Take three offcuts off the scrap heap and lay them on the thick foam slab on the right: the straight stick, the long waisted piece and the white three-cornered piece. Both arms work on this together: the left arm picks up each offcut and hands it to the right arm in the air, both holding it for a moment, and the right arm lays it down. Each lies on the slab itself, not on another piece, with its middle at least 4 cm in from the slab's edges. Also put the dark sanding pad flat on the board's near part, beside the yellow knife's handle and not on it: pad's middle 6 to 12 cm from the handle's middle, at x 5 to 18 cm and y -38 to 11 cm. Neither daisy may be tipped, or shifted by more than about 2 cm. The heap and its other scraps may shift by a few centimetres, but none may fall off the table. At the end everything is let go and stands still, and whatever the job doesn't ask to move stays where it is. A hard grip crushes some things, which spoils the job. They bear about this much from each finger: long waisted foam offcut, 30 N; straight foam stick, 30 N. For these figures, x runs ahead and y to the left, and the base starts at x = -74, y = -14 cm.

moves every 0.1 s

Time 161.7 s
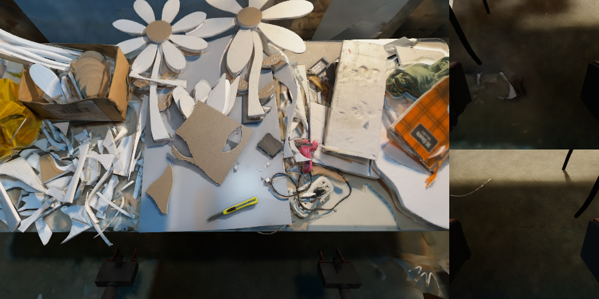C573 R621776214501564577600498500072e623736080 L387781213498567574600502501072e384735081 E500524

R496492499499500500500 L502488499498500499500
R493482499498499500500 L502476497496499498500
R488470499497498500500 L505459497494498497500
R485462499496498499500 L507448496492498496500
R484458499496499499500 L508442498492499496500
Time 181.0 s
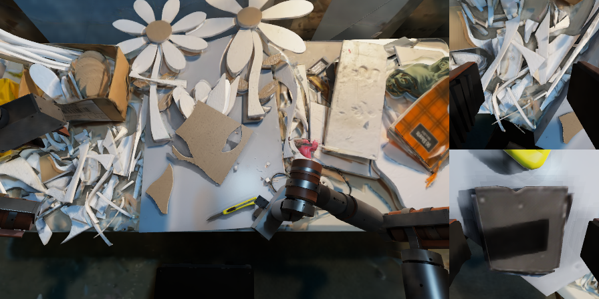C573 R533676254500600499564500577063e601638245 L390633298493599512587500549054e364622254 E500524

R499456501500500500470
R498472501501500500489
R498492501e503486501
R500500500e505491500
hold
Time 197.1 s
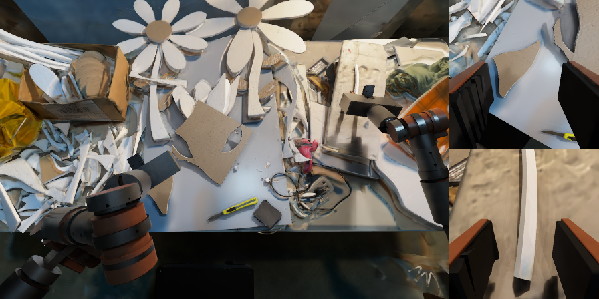C573 R616670355517565574598493483038e636631231 L454635275483595526583500556042e413620244 E500524

R500465500
R500455500
R500470501
R500490501
hold
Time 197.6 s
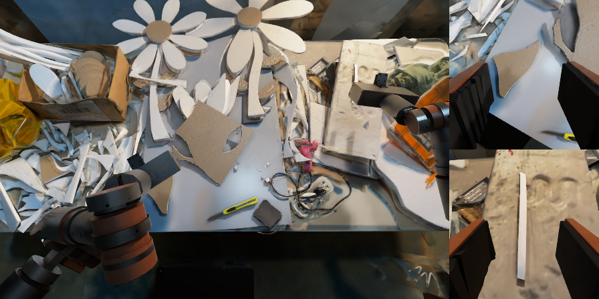C573 R616657355517565574598494483040e636626232 L454635275483595526583500556042e412620245 E500524

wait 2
L496502502499501500500e497502502
L486510508496504500500e486507506
L473520515493507499500e470515512
L460528520492510498500e456522515
L448534521491512497500e443528514
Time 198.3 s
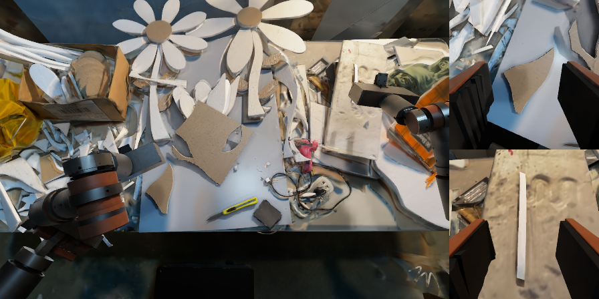C573 R616657355517565574598494483040e636626232 L440645281487598518590504544042e398627249 E500524

L438538520490514496500e434530511
L431539516491516496500e426530506
L426537510492516496500e422528499
L424534504493516497500e422524492
L426529498495516498500e424519486
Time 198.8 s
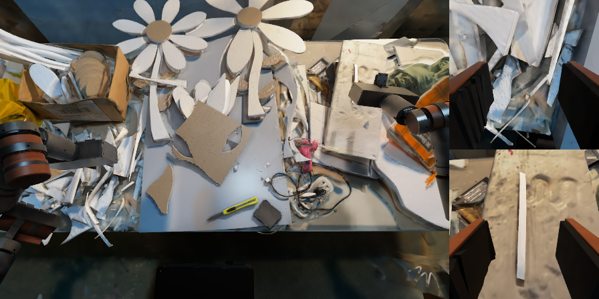C573 R616657355517565574598494483040e636626232 L408662287497600506599502515042e363641251 E500524

L432523493497515498500e430513482
L440518490498513499500e438508479
L450512489498511500500e450503480
L463508490499509500500e464501484
L479504493500505500500e479500490
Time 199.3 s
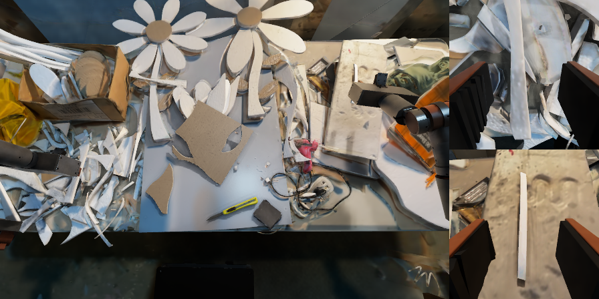C573 R615657355517565574598494483040e636626232 L378671283500600502600500490042e333645242 E500524

L492501497e492499496
hold
hold
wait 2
R489500499500499500500e497500502
R459502496499495500500e489502507
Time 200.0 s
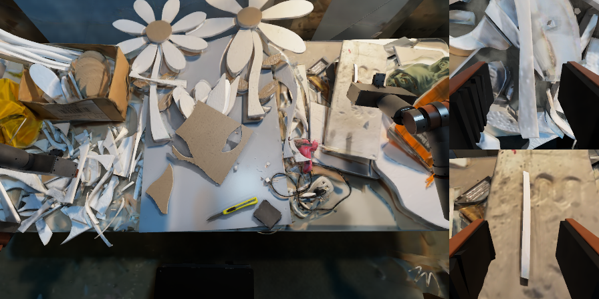C573 R612657355516565574599493485040e634626234 L377671282500600502599500490042e331645241 E500524

R420503489499490501500e478505513
R387504478499486501500e467507517
R364503463499483500500e457508520
R351500446500481500500e449509521
R349497428501480501500e444509519
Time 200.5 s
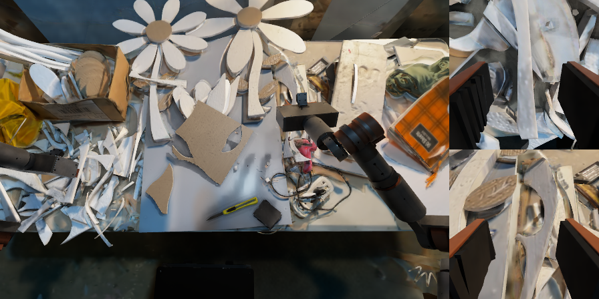C573 R546659335494567574599494512040e614630242 L378671282500600502599500489042e332645241 E500524

R356494411502479501500e440508515
R369490399503479502500e439507511
R388488393504480503500e440506507
R410487394505481504500e444505502
R431486402504483505500e450504499
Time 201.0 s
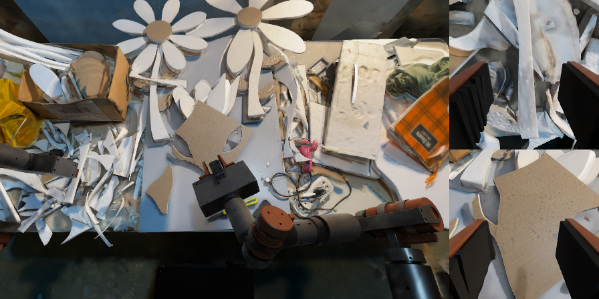C573 R490655288468561572590497543040e586634247 L377671282500600502599500490042e332645241 E500524

R451488417503487505500e458502497
R467490438503490504500e468501497
R482494463502494502500e481500498
R494498487e493500499
R499499497
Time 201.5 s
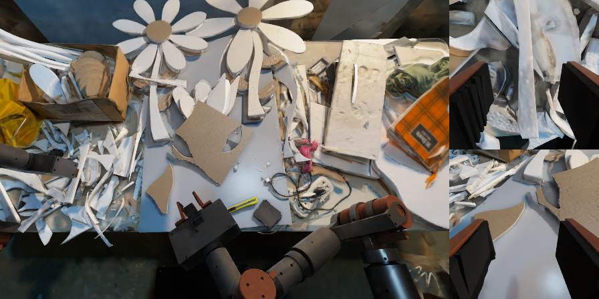C573 R474651261454556569583500556040e572634246 L377671282500600502599500490042e331645241 E500524

hold
hold
hold
L500506500499500500483
L500512500499500500483
L500508500499500500494e490493497
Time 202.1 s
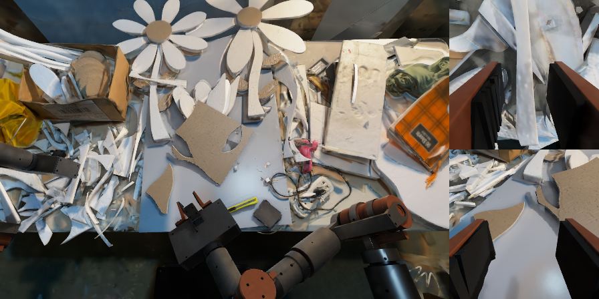C573 R474651261454556569583500556040e572634246 L378673282500600501599500489027e331646240 E500524

L500508499e488490498
L498510500499499501500
L499508500
L500508500
L500512500e494500497
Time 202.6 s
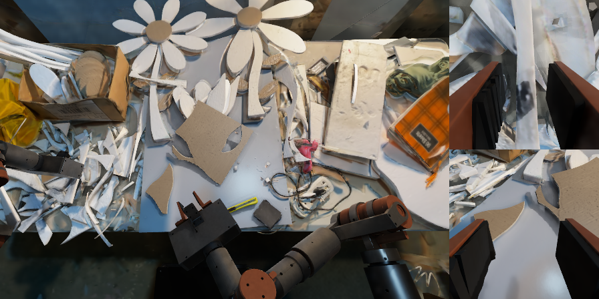C573 R474651261454556569583500556040e572634246 L378679282500600500599500490026e328645239 E500524

L500508499e494497498
L499504499
L500505500
L499504500
L499502500
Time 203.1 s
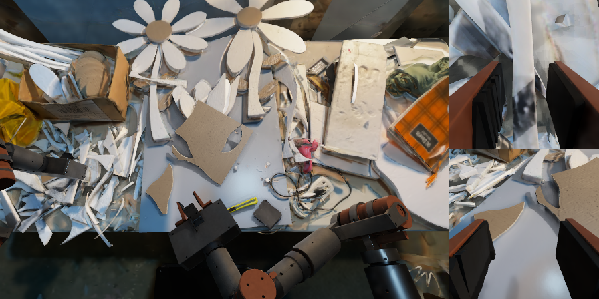C573 R474651261454556569583500556040e572634246 L378681282500600500599500490026e327645238 E500524

L500501500500500500483
L500500500500500500483
L500499500500500500494
hold
L500494500
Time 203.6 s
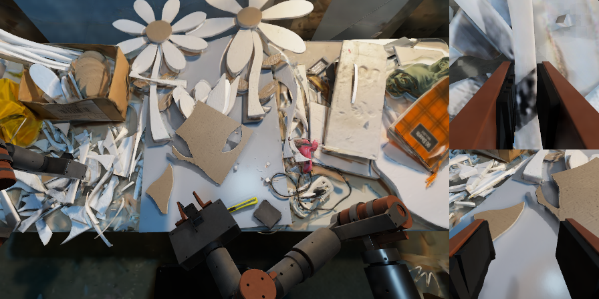C573 R474651261454556569583500556040e572634246 L378681282500600500599500490012e327644239 E500524

L500488500
L501475501
L501464501500500500506e501473509
L511456501e509468513
L519453501
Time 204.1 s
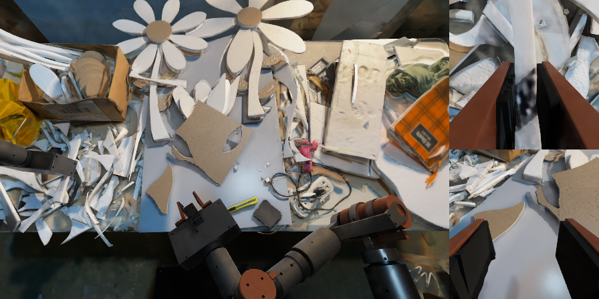C573 R474651261454556569583500556040e572634246 L380665282500600499600500490012e329635242 E500524

L514472501
L505491501
hold
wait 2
L504500501500499500500e504500502
L514502505501495501500e514502506
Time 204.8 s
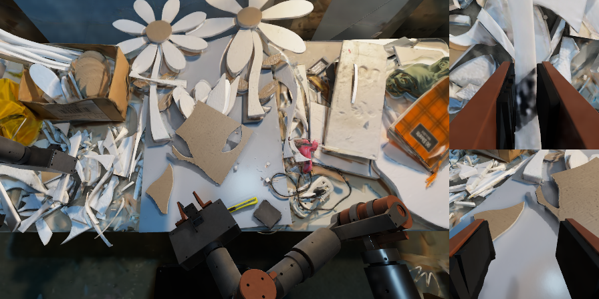C573 R474651261454556569583500556040e572634246 L384661283500600500600500492012e335632246 E500524

L529503509501492501500e528503511
L543504512501489501500e542504515
L555504512502486502500e554503516
L565503510504485503500e563501515
L572500507505484504500e571498511
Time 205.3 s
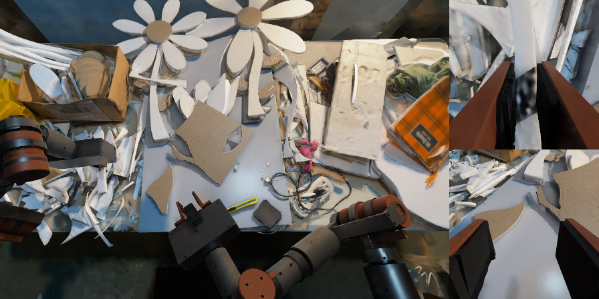C573 R474651261454556568583500556040e572634247 L410663288495600504598504519012e360633251 E500524

L576497502506484504500e575496506
L577494496508484504500e576493500
L575491491510485503500e573491494
L569488488511486503500e568489489
L561487485510488502500e560487486
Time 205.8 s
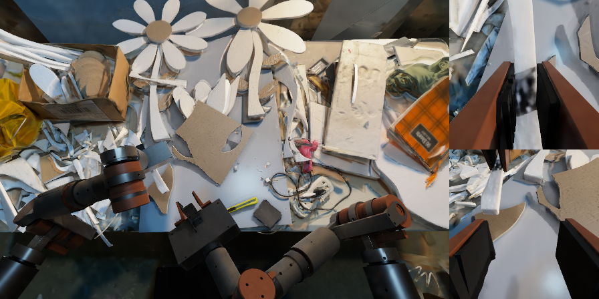C573 R474651261454556568583500556040e572634247 L448659285486597518587504549012e396630250 E500524

L551487485509491501500e549488486
L537489488508493501500e536491487
L521492492505496500500e521494492
L508496496e508497497
hold
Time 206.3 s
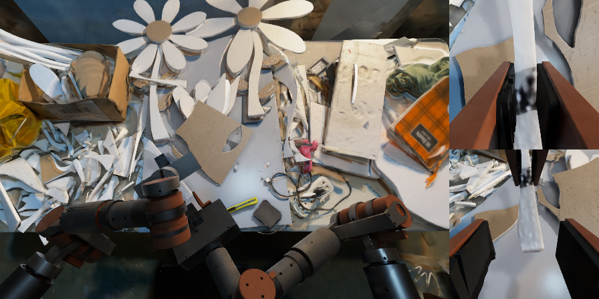C573 R474651261454556569583500556040e572635246 L461656280483595526583500556012e410626245 E500524

hold
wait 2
R494507510e502504499
R483521527e503510498
R484526530e503510498
R494515515e502505499
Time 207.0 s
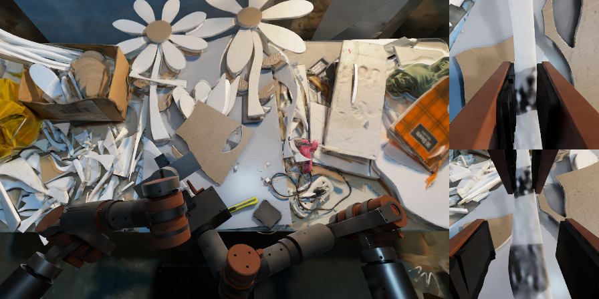C573 R469657270454556569583500556040e573637246 L461656280483595526583500556012e410626245 E500524

R499504503
hold
hold
hold
R500499500500500500477
R500499500500500500477
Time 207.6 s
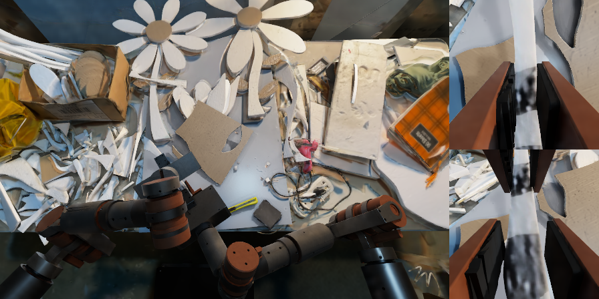C573 R469658270454556569583500556023e573637246 L461656280483595526583500556012e410626245 E500524

R500499500500500500491
hold
hold
hold
R500500500500500500507
hold
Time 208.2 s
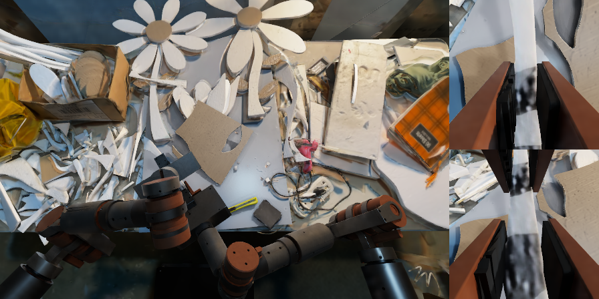C573 R469658271454556569583500556020e573637246 L461656280483595526583500556012e410626245 E500524

hold
hold
L500500500500500500516
L500500500500500500516
L500488500500500500520
L501477499500500500514
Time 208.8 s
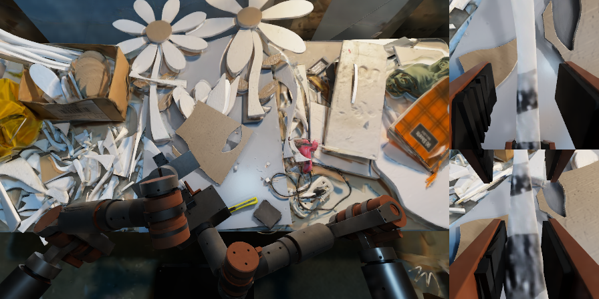C573 R469658271454556569583500556020e573637246 L461654281483595526582500557038e410625245 E500524

L497468500
L494462500
L483463489
L476469475
L484483486
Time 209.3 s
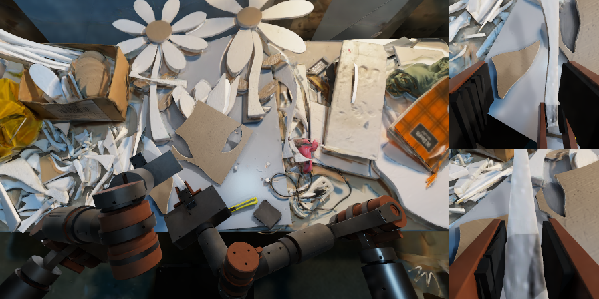C573 R469658271454556569583500556020e573637246 L454636275482595526583500556042e413620244 E500524

L497496497
hold
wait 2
R506501511500502500500e506499501
R525505541499507498500e521499503
R555512578498515496500e540498503
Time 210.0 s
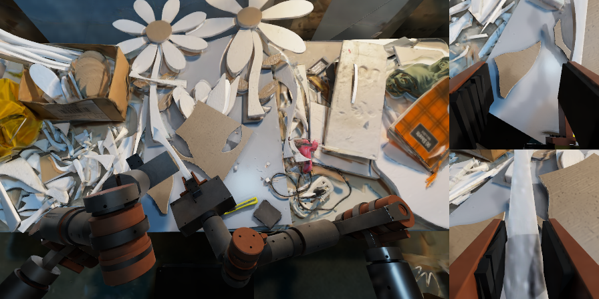C573 R477659282460558571587498550020e579637246 L453635274483595526583500556042e412620244 E500524

R589515607498522496500e557496502
R625516622497526496500e571493498
R583509573498516498500e544495497
R602507569499518498500e546494493
R660506590498526497500e566490485
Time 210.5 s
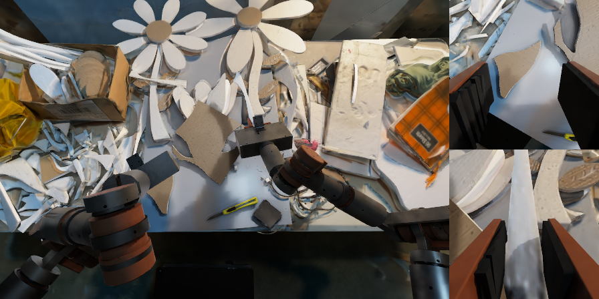C573 R533665331492562578599495514020e607634244 L453635274483595526583500556042e412620244 E500524

R617503558499519498500e545492489
R619500542500518499500e542491485
R666497545500524498500e554488477
R616496525500517498500e536491484
R596494512501513499500e529492484
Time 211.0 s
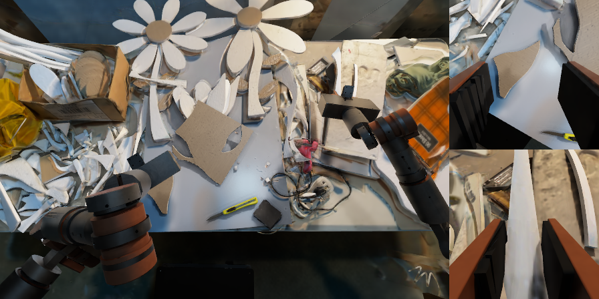C573 R596665351520562576598492481020e630630235 L453635275483595526583500556042e413620245 E500524

R610493509501514499500e532491481
R588494502501512499500e525493485
R532497500500505500500e509497494
R506499500
hold
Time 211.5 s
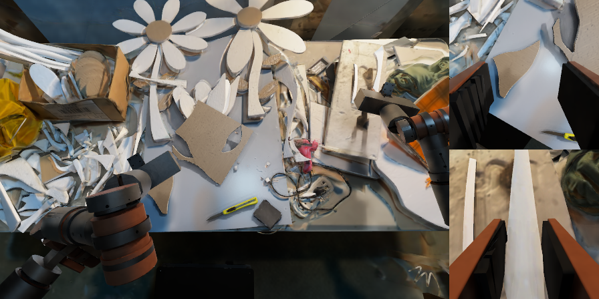C573 R627664352531561573594491467020e639628230 L454635275483595526583500556042e413620245 E500524

hold
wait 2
R499506500
R499512501
R500508501
R500509500501499500500
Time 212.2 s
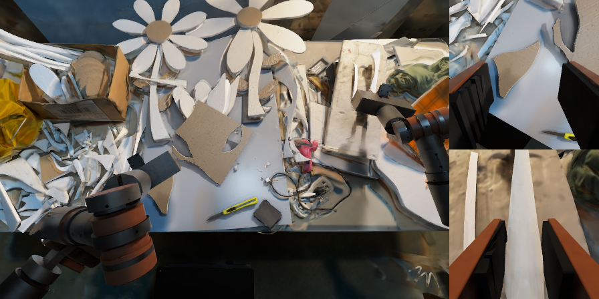C573 R626666353530561573594491468020e638629230 L454635275483595526583500556042e413620245 E500524

R500512500
R500509499
R500505500
R500505500
R500505500
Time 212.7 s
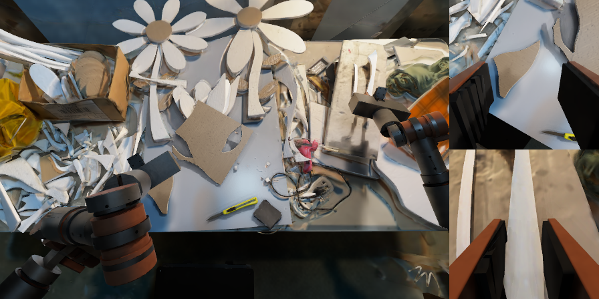C573 R626670353530560574595492469020e639631229 L453635275483595526583500556042e413620245 E500524

R500503500
R501501500500500500514
R500500500500500500514
R500490500500500500540
R501480500500500500538
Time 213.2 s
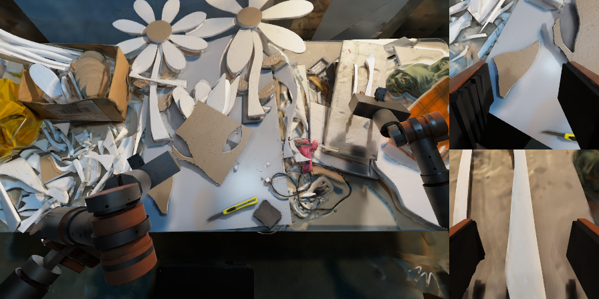C573 R626670352530561573594491468054e639631229 L453635275483595526583500556042e413620245 E500524

R500465500500500500518
R500455500
R500471501
R500491501
hold
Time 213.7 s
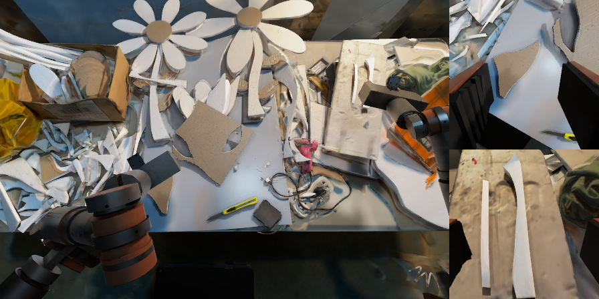C573 R626656353530560574595492469071e638625231 L453635275483595526583500556042e411621245 E500524

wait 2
L492506506498497499500e494503502
L471523521492489496500e475513510
L443543537486479492500e451525516
L418557545483471490500e431534517
L401564542483466488500e419537512
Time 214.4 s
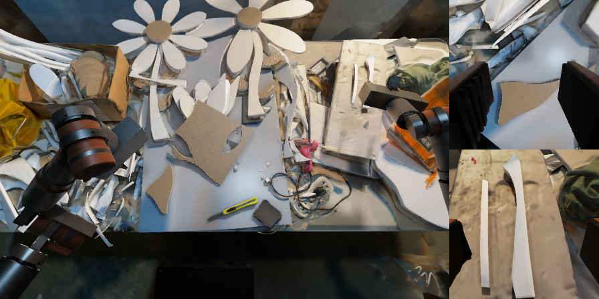C573 R626656353530560574595492469071e638625231 L427654291491600501559505580042e391631250 E500524

L393562533484464488500e415536503
L397553523487466490500e422528496
L415539513491472493500e437520492
L446522506495483496500e462511493
L479508502499494499500e485504497
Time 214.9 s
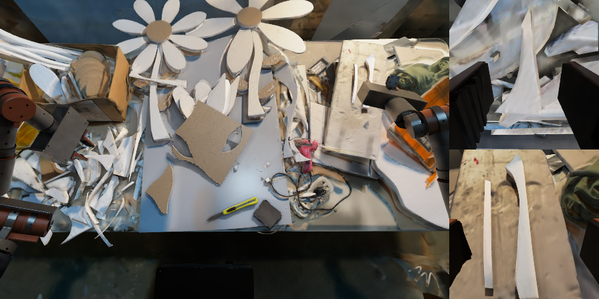C573 R625656354530560574595491469071e638625231 L385675300509598483517515597042e359643249 E500524

L496501500
hold
hold
hold
R485500500500499500500e495501503
R444502498499493501500e484503510
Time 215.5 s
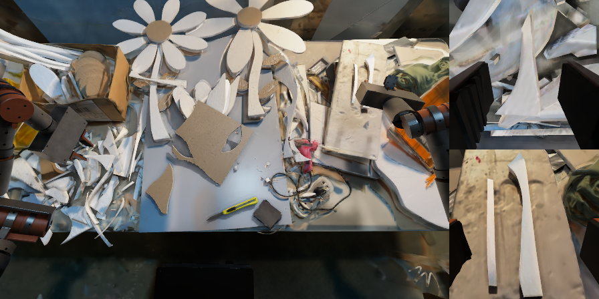C573 R620656353528561574595491471071e635625233 L385675300509598484517515597042e358643249 E500524

R391504490499486502500e470506518
R349505475499480502500e456509524
R321503453499475501500e443511526
R392500466500485501500e463507516
R390497450500483502500e459506513
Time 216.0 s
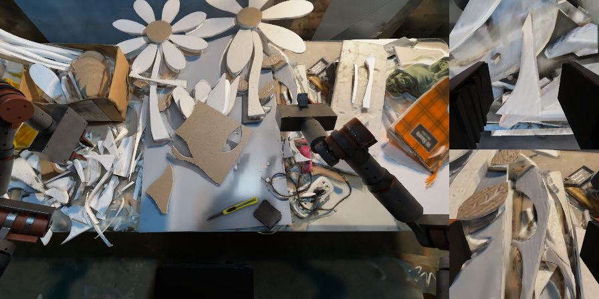C573 R550658337502563578600494503071e614630243 L385675300509598484517515597042e358643249 E500524

R349495411501476502500e438508516
R396495436501483501500e455506510
R412492428501483502500e455505506
R392488391502478503500e439506505
R428492425502484502500e458503502
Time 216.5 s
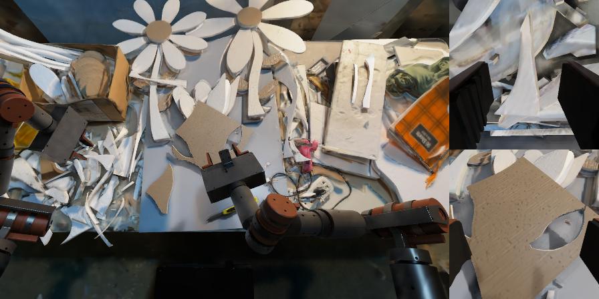C573 R496655296474561575594497535071e589633247 L385675300509598484517515597042e358643249 E500524

R447491431502486503500e463502499
R444489410502484504500e454503497
R451489414502484504500e456502496
R474493450502491502500e474500497
R490497481501496501500e490499498
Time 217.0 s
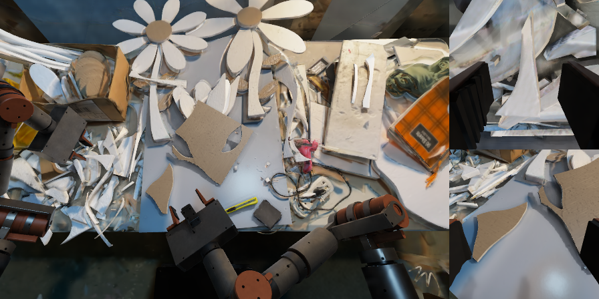C573 R473651261454556569583500556071e570634247 L385675300509598484517515597042e358643249 E500524

R498499496
hold
hold
hold
hold
L502505499503500499490
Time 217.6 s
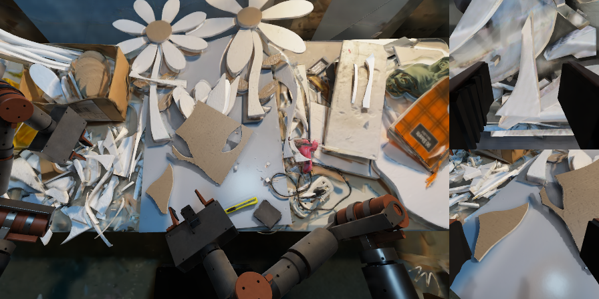C573 R473650260453556568583500556071e570634247 L385675300509598484517515597042e358643249 E500524

L503510498506499499490
L503513497506499500500
L503513497507499500500e485517491
L503513497507499500500e482516490
L501513497507500500500
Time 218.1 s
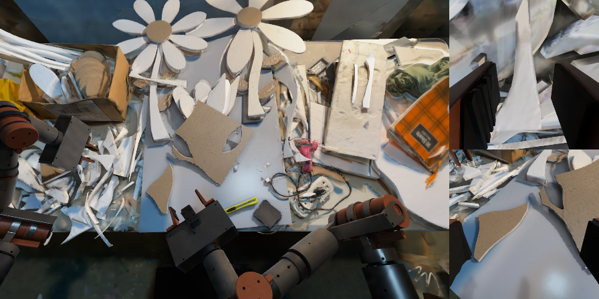C573 R473650260453556569583500556071e571634246 L388682299510599498516501599033e352653245 E500524

L501513498504500500500
L501513498
L501509500
L501507500e493499499
L500504500e491497499
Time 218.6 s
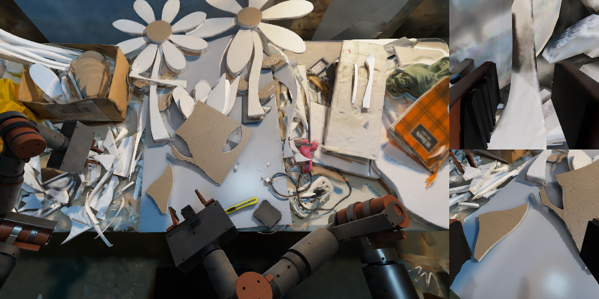C573 R473650260453556569583500556071e571634246 L389687299511599500516498599033e350657243 E500524

L498502500
L500501500500500500480
L500500500500500500481
L500500500500500500491
L500500500500500500492
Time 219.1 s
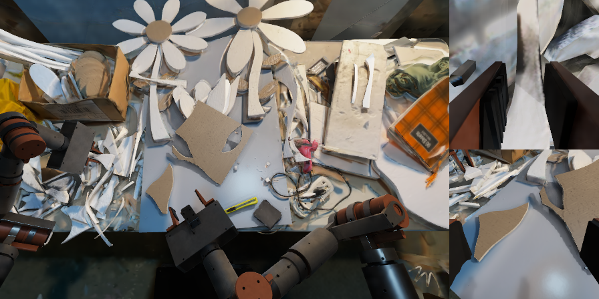C573 R473650260453556569583500556071e571634247 L389687298511599500516498599022e349656242 E500524

L500500500500500500492
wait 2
L500494500
L499488500
L499475500
L500464500e496474510
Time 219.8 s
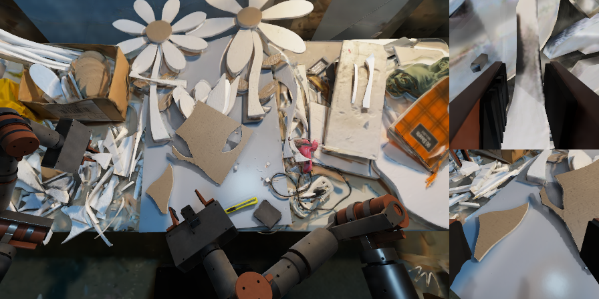C573 R473650260453556569583500556071e571634247 L388683298510600499516499599022e349654244 E500524

L510456499e502468513
L518453497
L514472498
L505491500
hold
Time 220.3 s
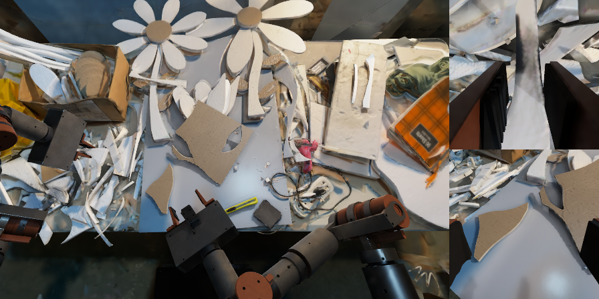C573 R473650260453556569583500556071e571634246 L393666297511599500516498599022e354643249 E500524

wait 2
L508500500500503501490e506499502
L530501499500510503490e524496506
L558500495502518506490e546493509
L580497490504525510490e565488509
L592492484506530512490e578482505
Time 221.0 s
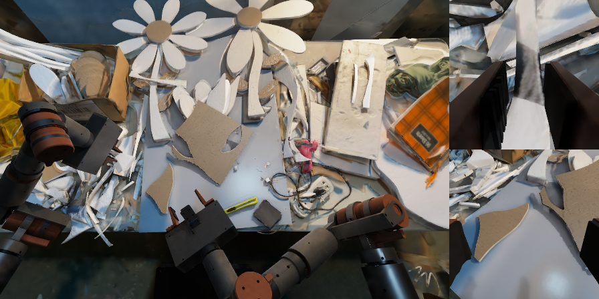C573 R472650260453556568582500557071e570634247 L419666294499600503544498590022e373639251 E500524

L596485478508532513490e582477498
L592479474510531514490e580473491
L580476472511527513490e571473486
L562479475509521510490e555478484
L537486484506513506490e533486489
